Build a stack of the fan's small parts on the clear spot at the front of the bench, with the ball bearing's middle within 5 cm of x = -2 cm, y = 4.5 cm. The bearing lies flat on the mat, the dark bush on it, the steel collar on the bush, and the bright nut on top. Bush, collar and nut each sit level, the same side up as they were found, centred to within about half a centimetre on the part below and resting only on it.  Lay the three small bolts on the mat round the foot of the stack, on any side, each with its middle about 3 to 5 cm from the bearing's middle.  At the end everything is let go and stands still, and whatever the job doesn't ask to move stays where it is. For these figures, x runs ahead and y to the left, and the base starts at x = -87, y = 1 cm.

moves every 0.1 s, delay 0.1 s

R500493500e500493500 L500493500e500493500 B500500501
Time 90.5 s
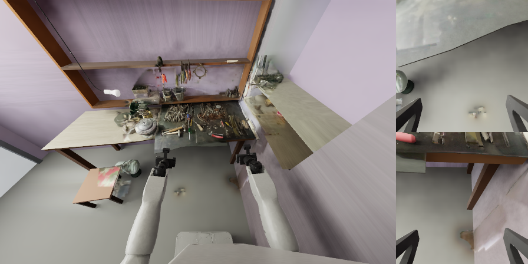C547 R588686364508561579599486501089e579656213 L444692361493564576599515497089e450655211 E500547

R502485501e500486502 L503488499e500486499
R502479501e501480502 L503483499e500480499
R502477501e501478501 L501480499e500478500
R502477501e500477501 L501480499e500477499
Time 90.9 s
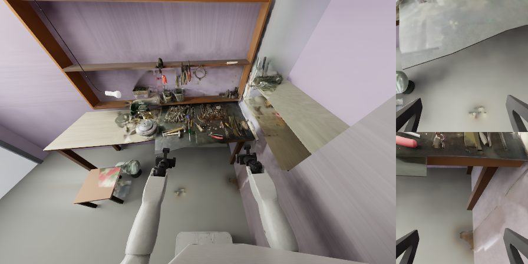C547 R585682365506561579599486503089e580653214 L442688359491564576599515500089e451652209 E500547

R501477501e500477501 L501480499e500477499
R501478501e500478501 L502480499e500478499
R502478501e501478501 L502480499e500478500
R502478501e501478501 L502481499e500478499
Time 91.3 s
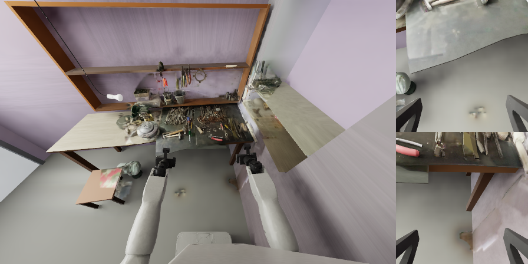C547 R585681363507561579599486501089e578652212 L442688359492564576599515498089e449652209 E500547

R501478501e500477501 L501480499e500478500
R501478500e500477501 L501480499e500478499
R501477501e500477501 L502480499e500478500
R501478501e501478501 L502480499e500478500
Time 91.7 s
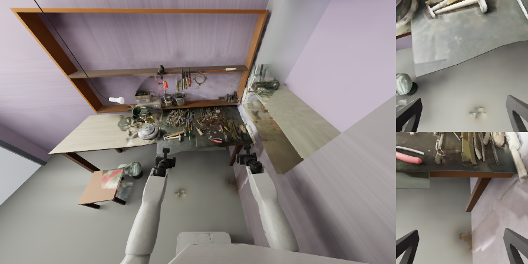C547 R585682363508561579599486501089e577653211 L442688360492564576599515498089e448653209 E500547

R502478501e501478501 L502480499e500478499
R502478500e500477501 L501480499e500478500
R502478500e500477501 L501480499e500477499
R501478501e500477501 L501480499e500477500
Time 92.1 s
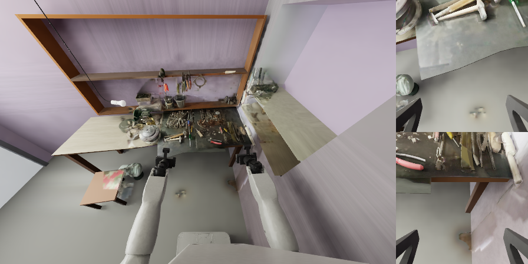C547 R584680363508561579599486500089e575651211 L440686360493564576599515497089e446651210 E500547

R502484501e501483501 L501486499e500484499
R502490501e501491501 L501492499e500491500
R502496500e500496501 L501498499e500496500
Re500498501 Le500498500
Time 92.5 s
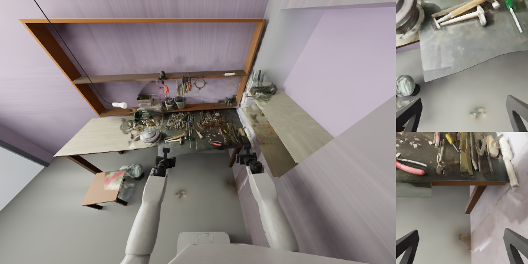C547 R585685363507561579599486502089e578656212 L441691359492564576599515498089e449656209 E500547

Re500498501 Le500498500
Re501498501 Le500498500
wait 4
B505499500
B510499500
B515498501
B518498501
B520498500
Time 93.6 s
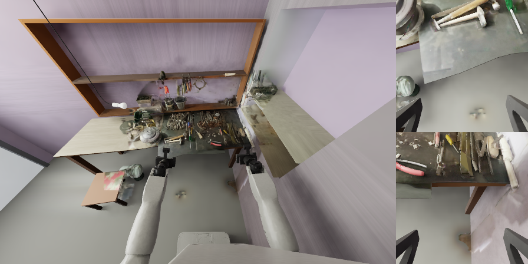C546 R585683365507561579599486501089e578654213 L442689361492564576599515498089e449654210 E500547

B520497500
B520497500
B521497500
B521497500
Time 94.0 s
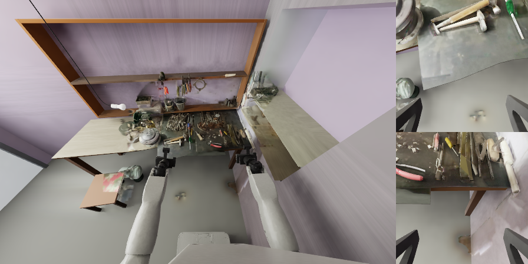C547 R587685364507561579599486501089e579656213 L443691360492564576599515498089e451656210 E500547

B521497500
B521497500
B520497500
B520497500
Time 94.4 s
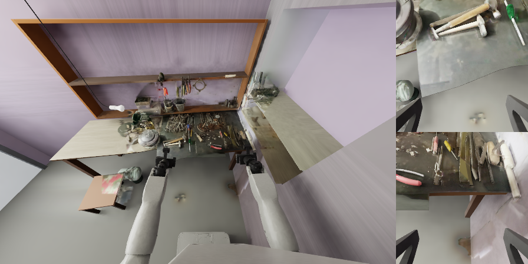C546 R586683366507561579599486502089e580654215 L443690362492564576599515498089e451654212 E500547

B520497500
B520497500
B520497500
B520497500
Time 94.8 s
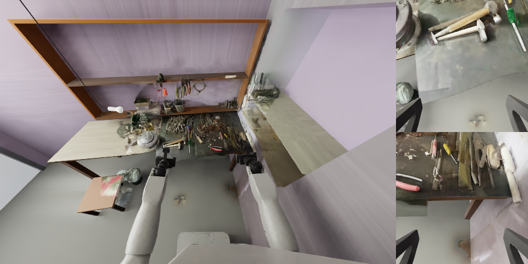C547 R587685364508561579599486500089e578656213 L444691362493564577599515497089e449656211 E500547

B520497500
B521497500
B521497500
B521497500
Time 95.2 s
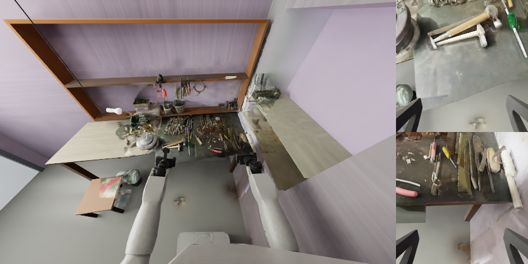C546 R582679366508561579599486500089e573651214 L438686363493564577599515497089e444650213 E500547

B521497500
B520497500
B520497500
B520497500
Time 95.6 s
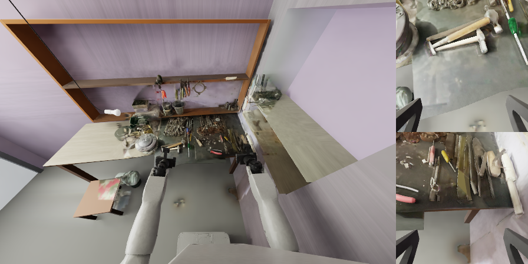C547 R587684364507561579599486502089e580655212 L444690359492564576599515498089e451655209 E500547

B520497500
B520497500
B520496500
B520496500
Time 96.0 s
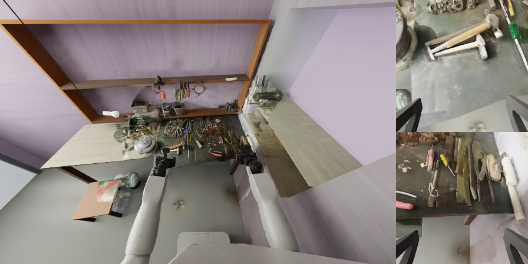C547 R585683364507561579599486501089e577654212 L442689360492564576599515498089e449654209 E500547

B521497500
B521497500
B521497500
B521497500
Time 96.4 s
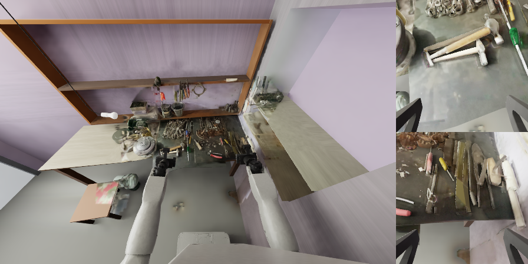C547 R585682365507561579599486501089e578653214 L442688361492564576599515498089e449653211 E500547

B520497500
B520497500
B520497501
B520497501
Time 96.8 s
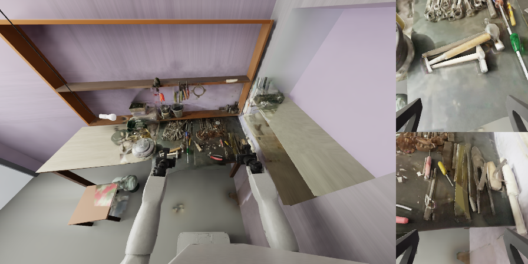C547 R586681362507561579599486502089e580652211 L443687357492564576599515499089e451652207 E500547

B520497500
B520497500
B520497500
B521497500
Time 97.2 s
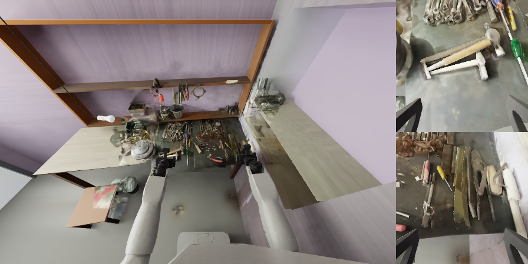C546 R585682365507561579599486502089e578653214 L441688361492564576599515499089e449653211 E500547

B521497500
B521497500
B521497500
B520497500
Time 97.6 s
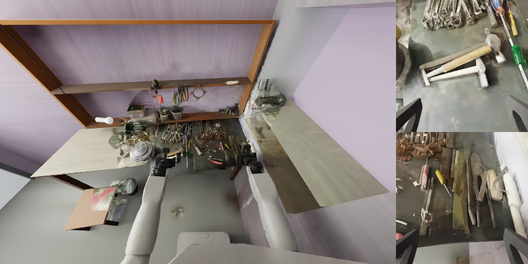C547 R583688368506561579599486503089e578660216 L440695362491564576599515499089e449659212 E500547

B520497500
B520497500
B520497500
B520496500
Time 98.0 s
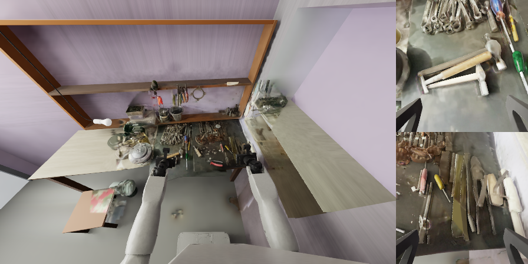C546 R583682367509561579599486499089e573654216 L440689365494564577599515496089e444653215 E500547

B521496500
B521497500
B521497500
B521497500
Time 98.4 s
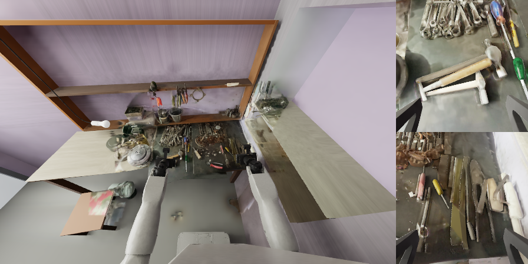C547 R587686365508561579599486501089e579657213 L444692361493564577599515497089e450657211 E500547

B520497500
B520497500
B520497500
B520497500
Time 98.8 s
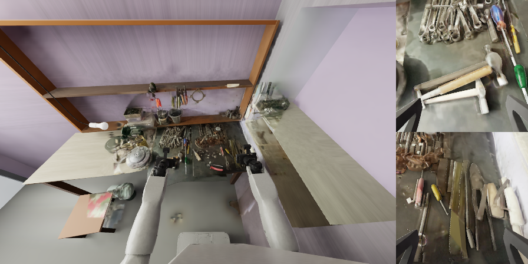C547 R582687363507561579599486502089e577659212 L439694358491564576599515499089e448658208 E500547

B520497500
B520497500
B520497500
B520497500
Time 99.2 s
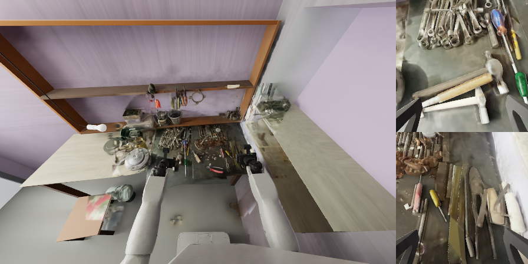C546 R584679369508561579599486501089e577650217 L441686365492564577599515498089e448650215 E500547

B521497500
B521497500
B521497500
B521497500
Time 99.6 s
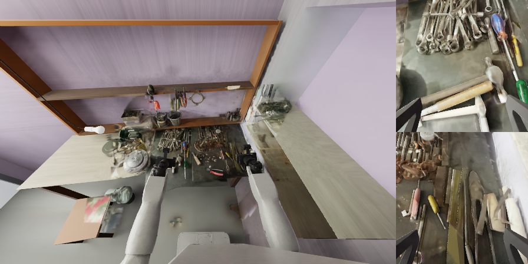C547 R585683365507561579599486501089e578654213 L442690361492564576599515498089e449654210 E500547

B520497500
B520497500
B520497500
B520497500
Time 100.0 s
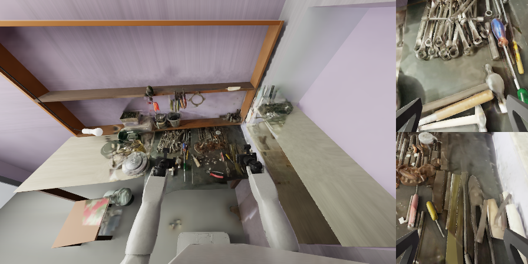C546 R584682366507561579599486501089e577653214 L441688362492564576599515498089e448653211 E500547

B520496500
B520496500
B520496500
B521497500
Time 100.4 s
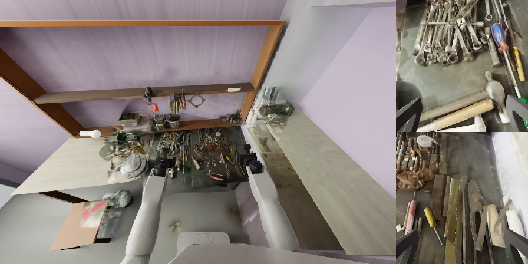C546 R588679367507561579599486501089e581651216 L445686363492564576599515498089e452650213 E500547

B521497500
B521497500
B521497500
B520497500
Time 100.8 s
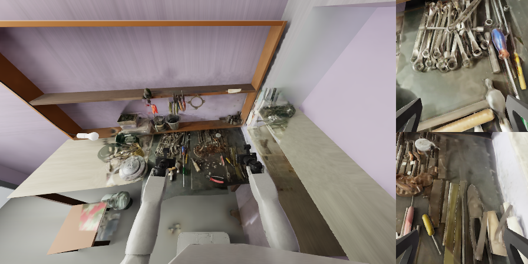C547 R590686368508561579599486501089e582657216 L447692364492564577599515498089e453657214 E500547

B520497500
B520497500
B520497500
B520497500
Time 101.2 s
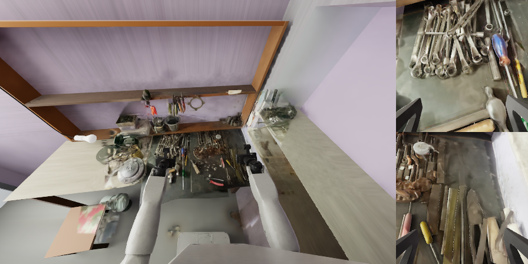C547 R588682366507561579599486502089e582654215 L445689361492564576599515499089e453653211 E500547

B520497500
B521497500
B521497500
B521497500
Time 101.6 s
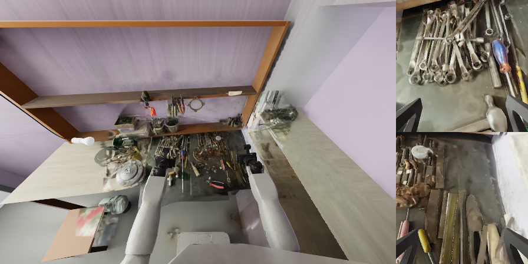C546 R586682368508561579599486501089e578653216 L443688365493564577599515497089e449653214 E500547

B521497500
B520497500
B520497500
B520497500
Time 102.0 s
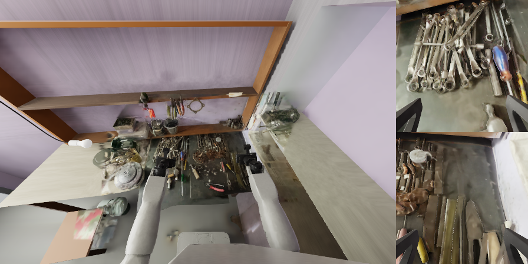C546 R585681366508561579599486501089e578652215 L442687362492564577599515498089e449652212 E500547

B520497500
B520497500
B520497500
B520497500
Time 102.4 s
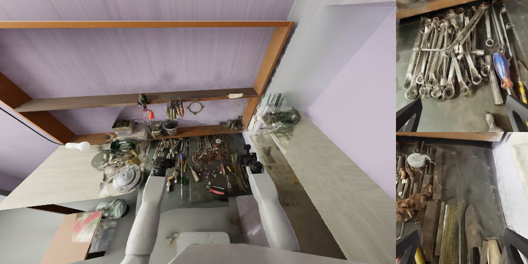C547 R587683366507561579599486502089e581654214 L444690361492564576599515498089e452654211 E500547

B521497500
B521497500
B516497500
B511498500
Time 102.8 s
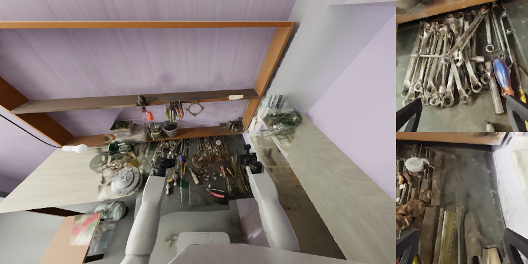C546 R582682364508561579599486501089e574653212 L439688361492564577599515498089e445653210 E500547

B506498501
hold
hold
hold
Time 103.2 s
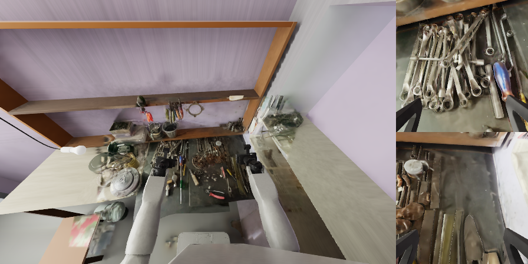C547 R587682364507561579599486502089e580653212 L444688359492564576599515499089e450653209 E500547

hold
L503500499499503501500
L506500498499506503500
L513501495497513506500
L517502493495519509500
L522502491494527513500
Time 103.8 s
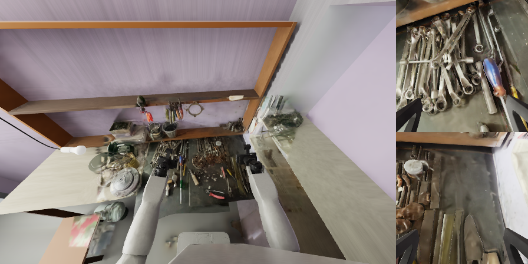C547 R587682364507561579599486502089e580653212 L452690357502567574596519480089e442651209 E500547

L523502490494531516500
L531500489493539520500e424472530
L540502486490546523500e421464545
L548504482488554526500e422456563
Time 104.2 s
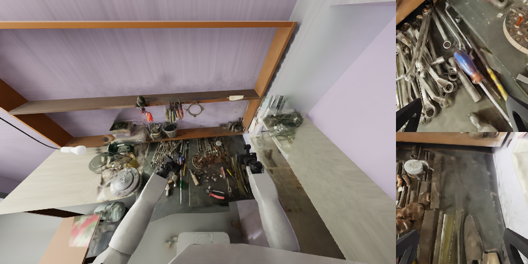C547 R587682364507561579599486502089e580653212 L464693353517574565578530445089e424646215 E500547

L552505480487562530500e430451579
L553505478486567533500e445448593
L555507476485572536500e463449603
L553510474485571536500e479453602
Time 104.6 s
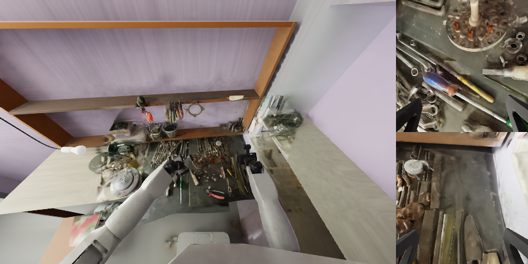C547 R587682364507561579599486502089e580653212 L480693349528583549540536416089e411638230 E500547

L545512473485566535500e488457593
L542512473485567536500e500459594
L531510478488560534500e504463585
L531509480488562535500e516465586
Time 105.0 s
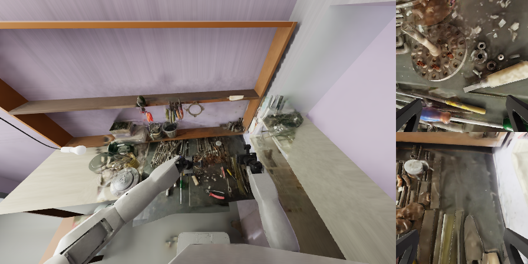C547 R587682364507561579599486502089e580653212 L496696343531591529497531405089e410633245 E500547

L534508481488564536500e529468587
L534506484489562534500e537472581
L536502487490559532500e545476575
L529499493492548527500e541480562
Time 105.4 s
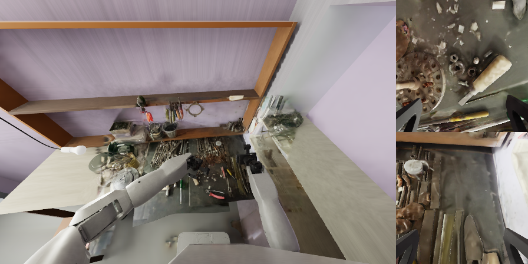C547 R587682364507561579599486502089e580653212 L504700336519598508450516415089e415627261 E500547

L521496500495537521500e535483548
L513493506498522513500e523488531
L508491510501507504500
L501495506
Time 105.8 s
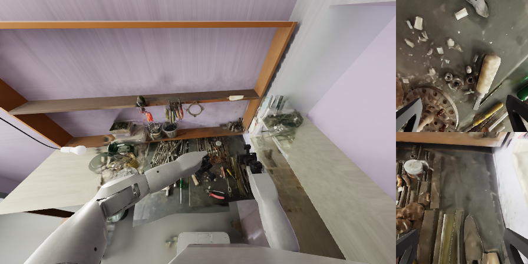C547 R587682364507561579599486502089e580653212 L512698336503600500423502436089e424624273 E500547

L494501501
L496501499
hold
hold
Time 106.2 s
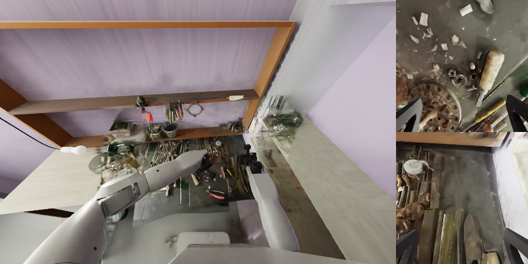C547 R587682364507561579599486502089e580653212 L510699336502600500424501435089e424624273 E500547

hold
L502498502501503500500
L503497504501505500500
L503499505501508501500
L501500507502510501500
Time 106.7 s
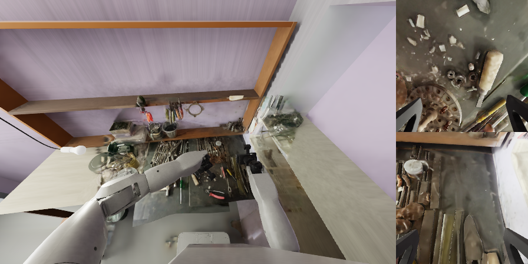C547 R587682364507561579599486502089e580653212 L510700336500600500420500440089e424623274 E500547

L498502509503513501493
L496504507503515501493
L494506508503517501491
L495505508503518501495
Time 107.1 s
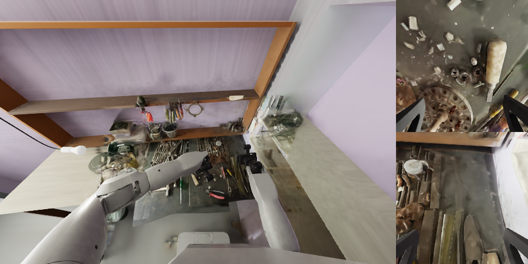C547 R587682364507561579599486502089e580653212 L510702338500600504409501458080e423621276 E500547

L494506509504519501492
L494505509504519501494
L495506508504518501491
L495506509504518501495
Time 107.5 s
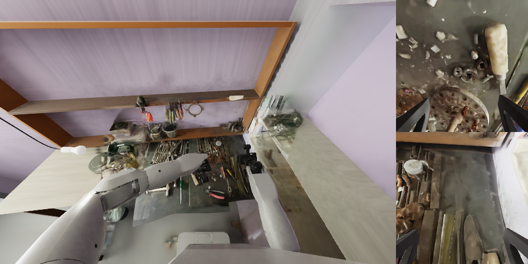C547 R587682364507561579599486502089e580653212 L508706340500600510401501484070e422619278 E500547

L495506508503518500492
L495505508503518500495
L494506509504519500492
L494507509504519500495
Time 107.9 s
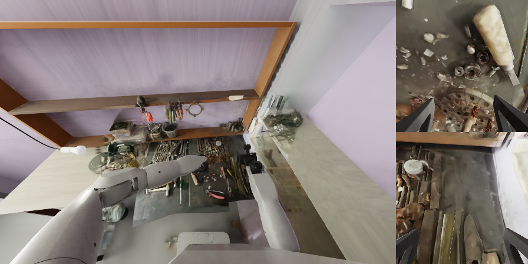C547 R587682364507561579599486502089e580653212 L507710342503599514401502511060e420616279 E500547

L494507508503518500491
L494507509503518500494
L495508509504518499492e496495501
L494509509504518499495e496497500
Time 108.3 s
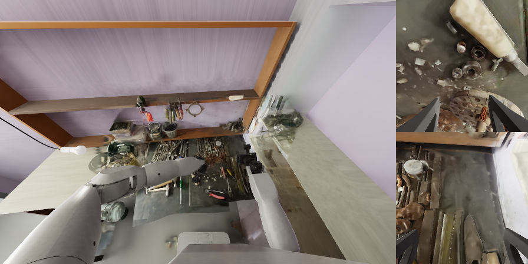C547 R587682364507561579599486502089e580653212 L506714345509598518408501538050e419614281 E500547

L496511506503516499493
L498512503502515499500
L500512501501510499500
L499508503501504500500e504507495
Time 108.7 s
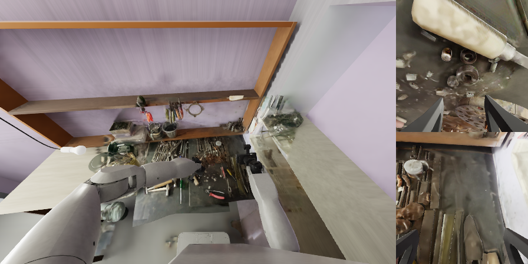C547 R587682364507561579599486502089e580653212 L503720345514597519417501556043e418613281 E500547

L502506503e505510492
L503508497499501499500
L502512491498503500500
L501507495
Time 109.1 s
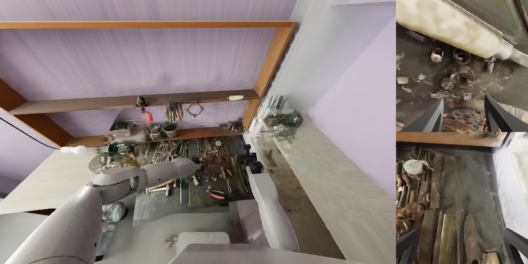C547 R587682364507561579599486502089e580653212 L503723346514597519418501557043e420615280 E500547

L501503501e503506495
L503504500e504508494
L502505499
L502505494
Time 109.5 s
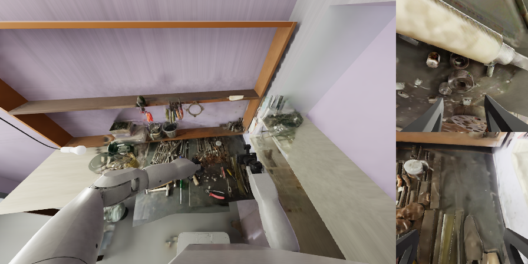C547 R587682364507561579599486502089e580653212 L504724347514597520418500558043e421617279 E500547

L502502496
hold
L502498500
L501498501
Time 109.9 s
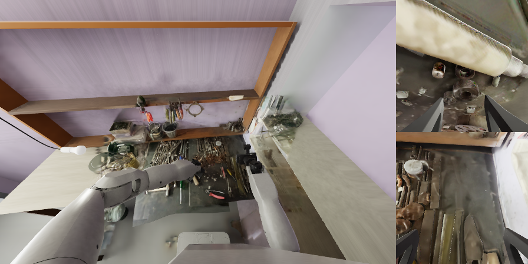C547 R587682364507561579599486502089e580653212 L504725346514597519418501558043e421618278 E500547

L501498501
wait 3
L499504500
L499510500
L498511499
L499509498
L500505498500500500495
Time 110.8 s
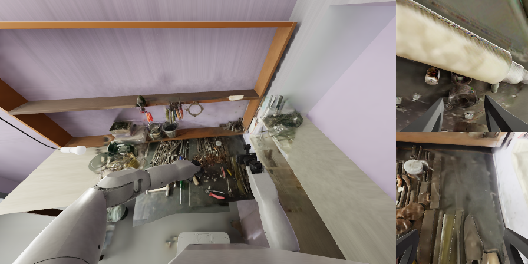C547 R587682364507561579599486502089e580653212 L503728346514597519419500558043e423619278 E500547

L500502499500500500495e501504496
L500500500500500500490e500503496
L500501498500499499490
L499500498500500500490
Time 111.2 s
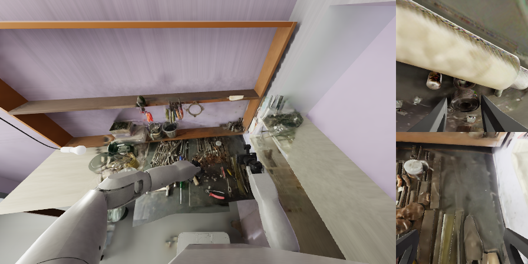C547 R587682364507561579599486502089e580653212 L504729346515597520419501558030e423620277 E500547

L499500498500500500490
L500500499500500500495
L499500499500500500495
L498497500500500500495
